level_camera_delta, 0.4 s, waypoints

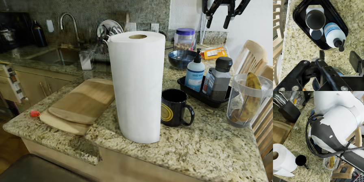R 266 95 562, -2 99 13, -99 -4 13, 50. Camera 373, -1 53 85, 100 2 0

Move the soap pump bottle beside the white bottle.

R501497498500500500499
